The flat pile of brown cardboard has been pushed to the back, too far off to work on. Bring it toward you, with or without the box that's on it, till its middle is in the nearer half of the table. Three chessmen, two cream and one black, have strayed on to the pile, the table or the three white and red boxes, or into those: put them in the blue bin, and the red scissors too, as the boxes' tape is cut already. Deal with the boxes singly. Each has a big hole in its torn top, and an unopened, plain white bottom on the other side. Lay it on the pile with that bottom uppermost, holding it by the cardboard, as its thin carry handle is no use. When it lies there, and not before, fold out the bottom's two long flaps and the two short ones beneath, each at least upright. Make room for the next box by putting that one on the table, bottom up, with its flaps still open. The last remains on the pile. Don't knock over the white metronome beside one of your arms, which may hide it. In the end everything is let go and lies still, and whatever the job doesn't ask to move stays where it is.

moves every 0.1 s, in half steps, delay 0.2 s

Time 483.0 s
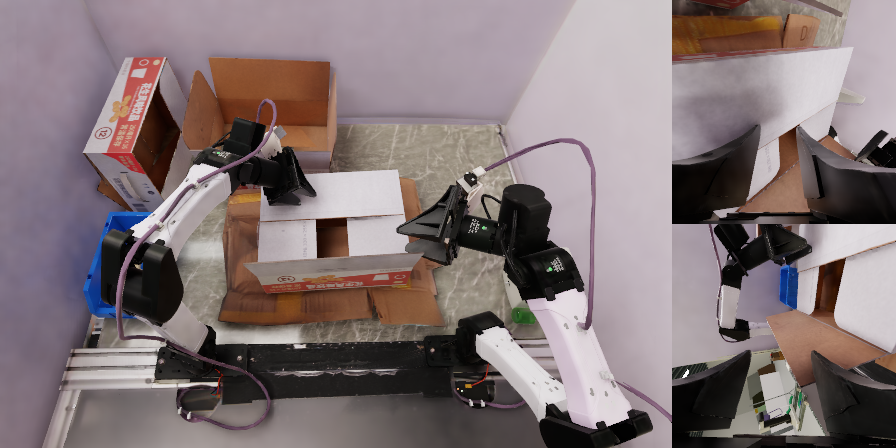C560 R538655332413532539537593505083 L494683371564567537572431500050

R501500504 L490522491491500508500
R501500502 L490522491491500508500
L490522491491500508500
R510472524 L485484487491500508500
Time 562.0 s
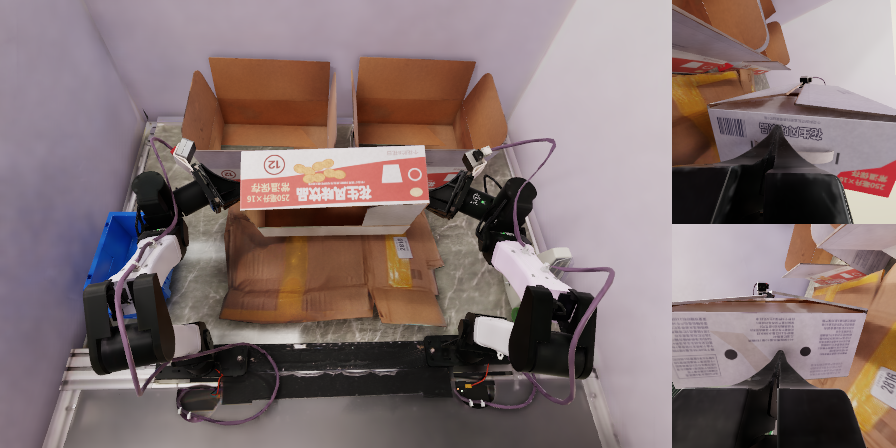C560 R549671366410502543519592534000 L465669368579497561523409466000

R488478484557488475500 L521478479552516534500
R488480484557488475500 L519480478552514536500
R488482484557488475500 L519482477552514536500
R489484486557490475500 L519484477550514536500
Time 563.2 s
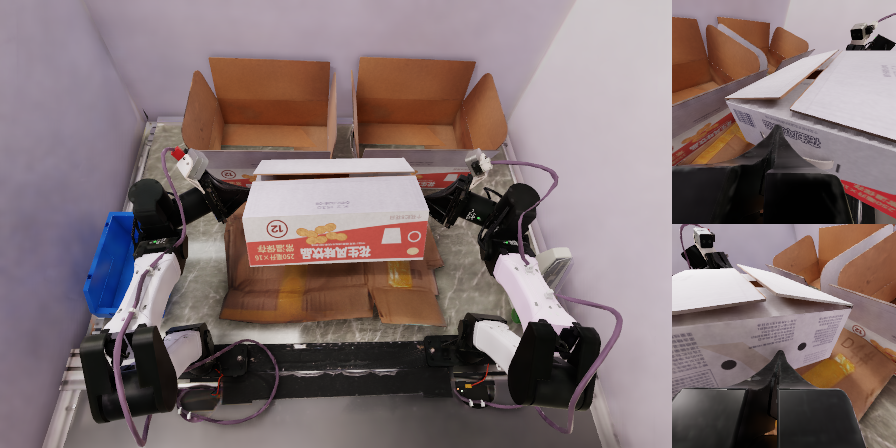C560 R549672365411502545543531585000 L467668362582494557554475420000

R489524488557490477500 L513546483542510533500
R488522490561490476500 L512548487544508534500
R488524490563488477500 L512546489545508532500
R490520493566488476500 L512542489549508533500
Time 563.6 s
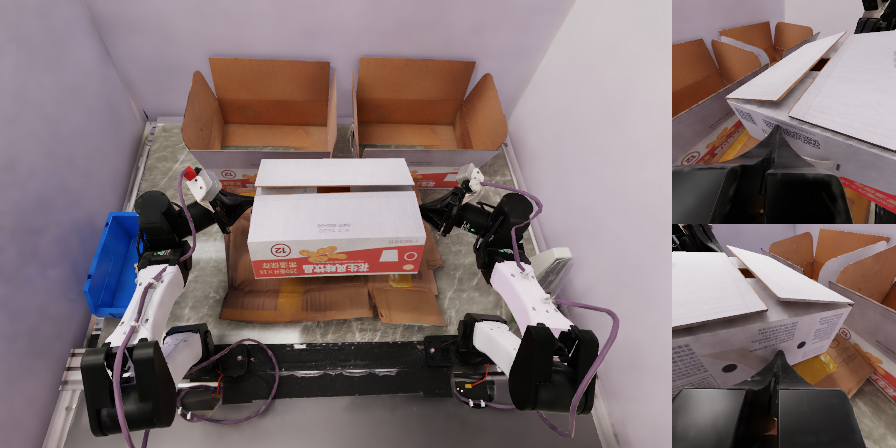C560 R549679365411504545546508589000 L468673360583495556556502417000

R489512495566488476500 L512534489551510534500
R487512496566486476500 L510530488552510534500
R487516496561486478500 L510530488549510531500
R487522496556486479500 L511532491545508530500
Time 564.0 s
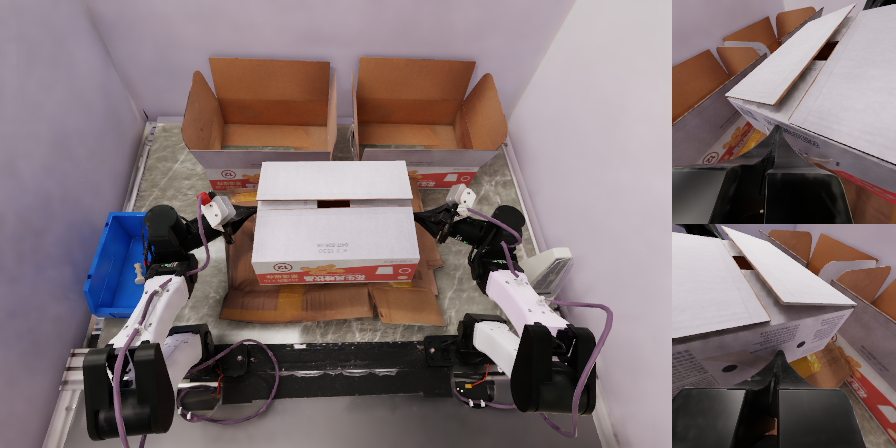C560 R549685364412504546545481587000 L468681359583497556554527421000

R489528495544488486500 L511540493534508520500
R490528493534488491500 L510546495523508513500
R488532492524486497500 L507554496512510508500
R488532492519486499500 L507554498509510505500
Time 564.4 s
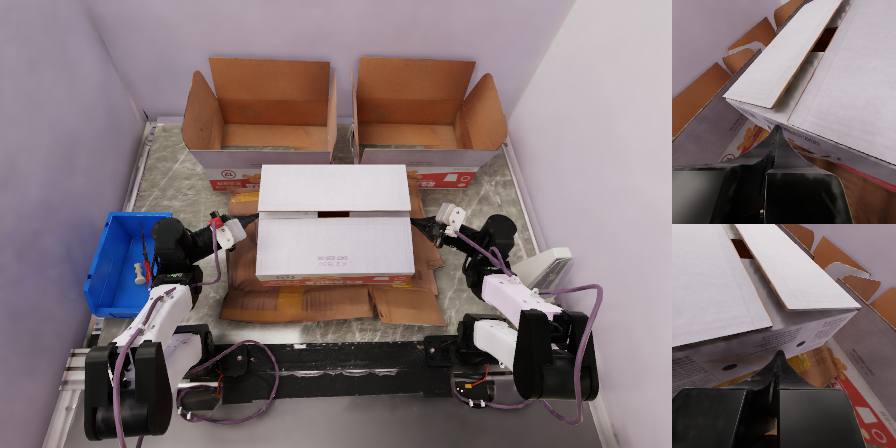C560 R549692365412504547542462582000 L468688358583498555549548427000

R508508502519486499500 L490532499510510503500
R527490508516486501500 L472512496510510503500
R531478501502488492530 L466498494496510505530
R533466501494494486530 L466492501485506510530
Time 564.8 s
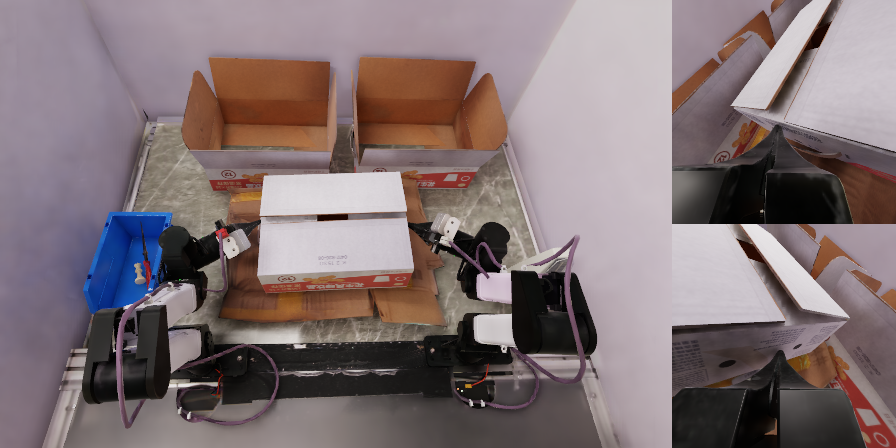C560 R549697366411502546540456580000 L468695359584498554548551429000

R517450492484498477526 L478482510472500517526
R508460481467502470500 L484476520460496522500
R504490474444508465500 L486492521447492524500
R501498467433512459500 L489512517434488526500
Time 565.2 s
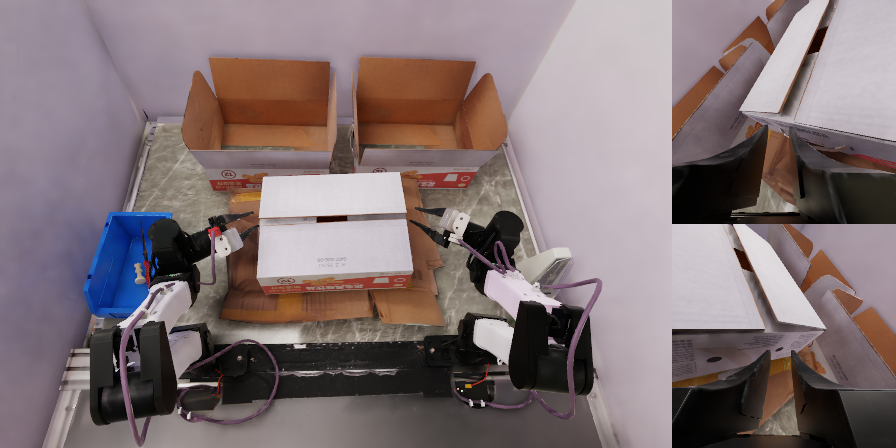C560 R552687366410504544534445576030 L465689359586501551542555428030

R498484458433516453500 L488518513429486527500
R502472451436518448500 L486518511431484530500
R506472445437520444500 L482520505432484532500
R512482445435522443500 L482516503434484533500
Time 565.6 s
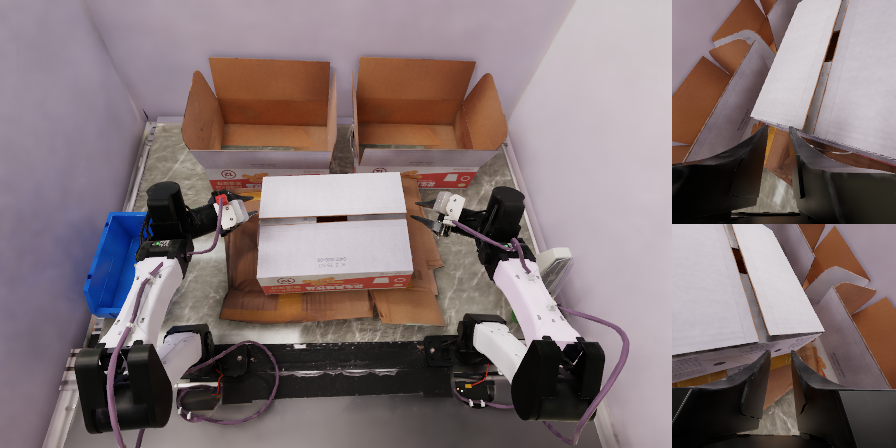C560 R550682366413522544530453583030 L466682363584520550537546420030

R521512456409538477500 L480518498414468502500
R529538473383560509500 L477524493394450471500
R530546482363580539500 L476532489373430444500
R520528489359592554500 L480524490365420429500
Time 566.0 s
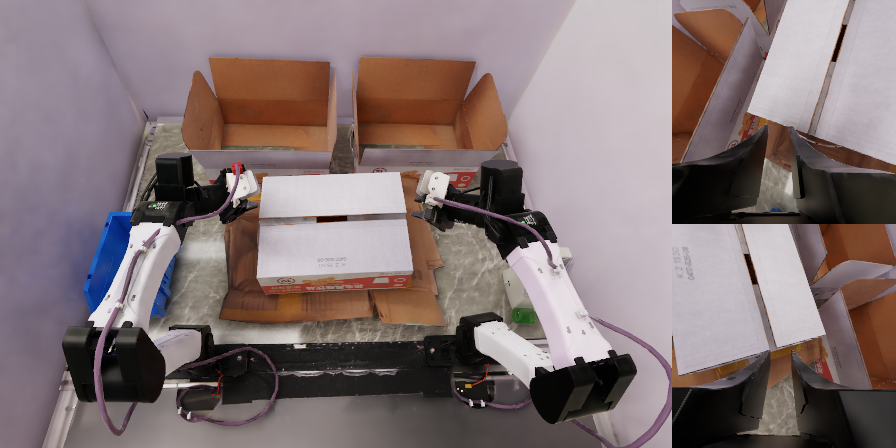C560 R548674360423548542528466590030 L467680364578541547539526412030

R511504493362596564500 L480508498364412422500
R504484495367598569500 L483496501366410419500
R499478498368598574500 L489488503368410417500
R494478498367598577500 L491484503369412413500
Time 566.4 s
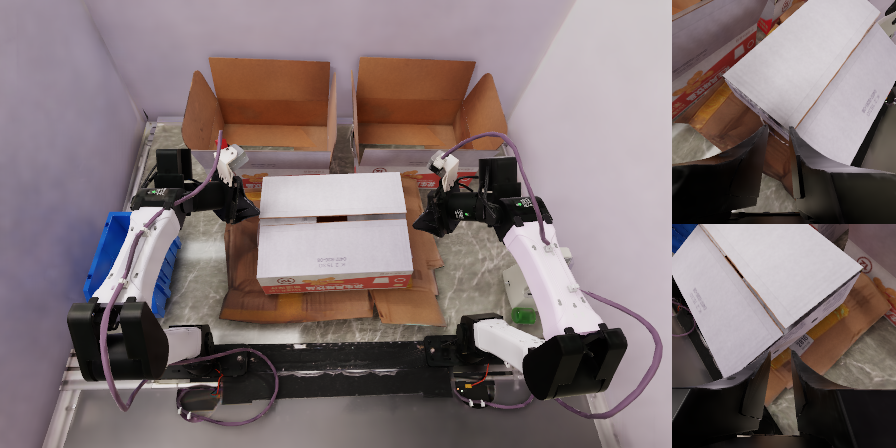C560 R552683358429560538563529572030 L466683362575547547565463433030

R490476497401570560500 L493480504403434434500
R488480497433544545500 L492482506436458454500
R490488497460522528500 L493488504464478473500
R494490498473512521500 L491492503478488481500
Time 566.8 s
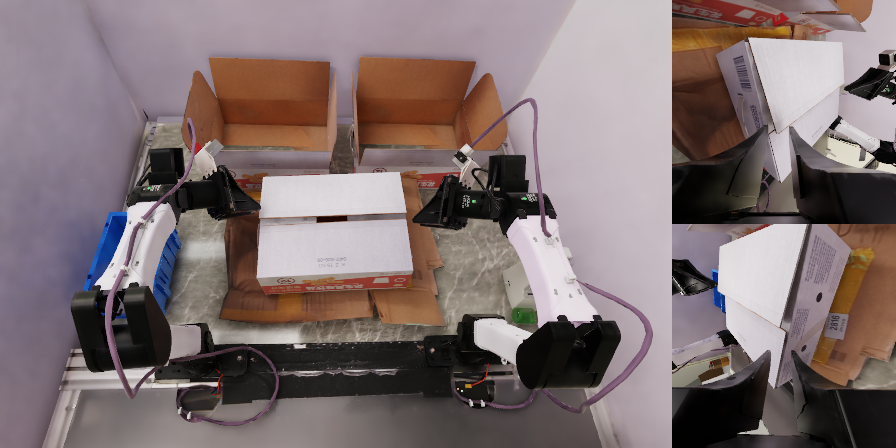C560 R553682358429559538569571517030 L466682363572549550561422489030

R496494499481506515500 L488494505485492487500
R498494499485504514500 L488496505488494490500
R500496500488502511500 L488498505492496493500
R500494500494502507500 L493494504495500494500
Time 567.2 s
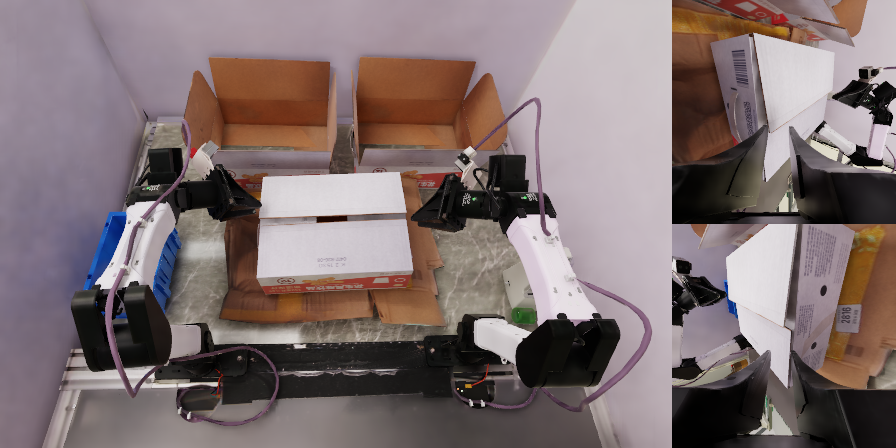C560 R552681357428559537564576505030 L466681363572549549556417501030

R499494498 L497490503
R498496499 L499490502
R500496500 L500496500
hold
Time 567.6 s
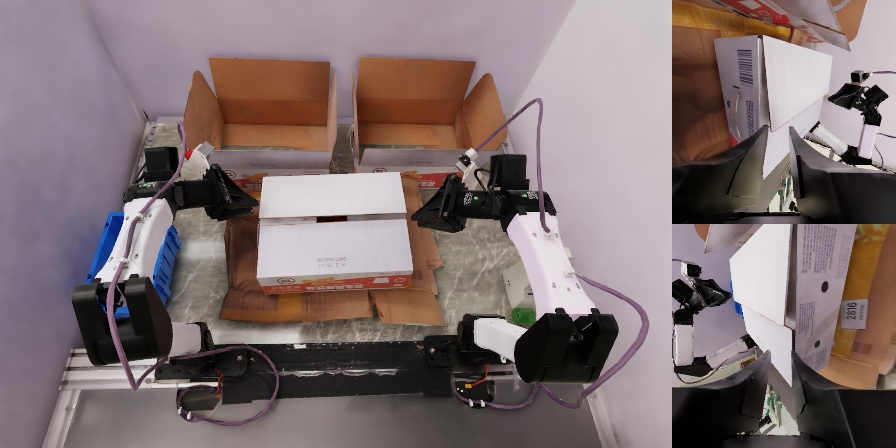C560 R552681357426557535561579500030 L465680363573548548552415506030

hold
hold
hold
L508480500502508515500
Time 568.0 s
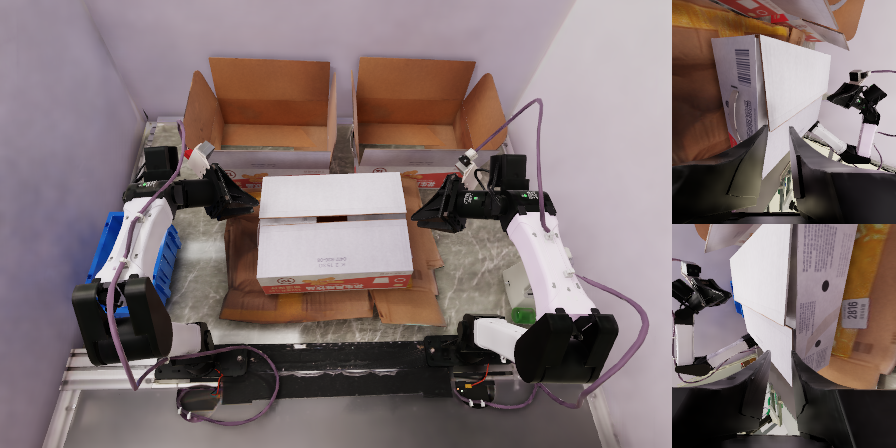C560 R552681357426557535561579500030 L465680363573548548552415505030

L515458500498516527500
L541454510494520534500
L565474513486518540500
L575506508476512539500
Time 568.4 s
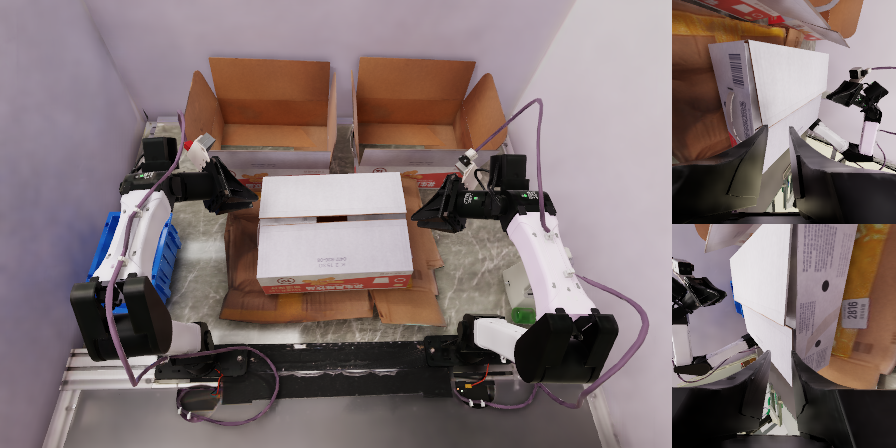C560 R552681357426557535561579500030 L466674365573550547556417500030

L575526508475504536520
L572528511478496533520
L550526508484492525515
L553530510489490517500
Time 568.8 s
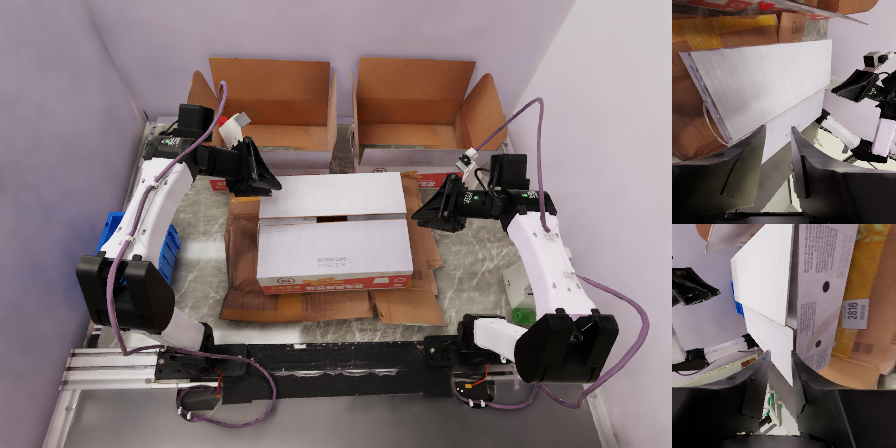C560 R552681357426557535561579500030 L479670367570562535568426495042

L557534513492488512500
L552544515495488509500
L547550516500490508500
L523558519500488506500
